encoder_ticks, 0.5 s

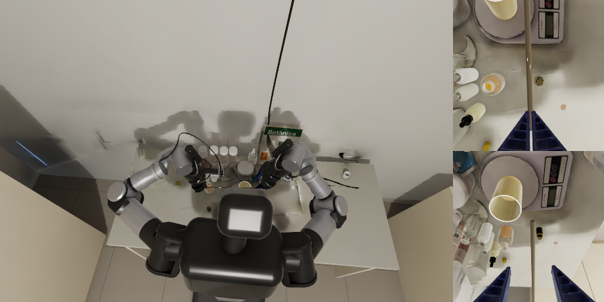R joints -59 -49 17 -110 -90 107 58, 341 -102 306, -2 34 -94, -100 -8 -1, 43. L joints -56 66 -28 -121 93 92 112, 320 139 267, 1 -34 -94, -100 -7 1, 5. Camera -161 16 1408, 52 3 -86, 8 -100 1
1376,1492,2240,793,1021,3261,2714,43,1416,2795,1727,675,3105,3100,3322,5

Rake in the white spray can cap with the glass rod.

1377,1465,2272,795,1009,3226,2714,35,1407,2806,1713,676,3109,3089,3324,0
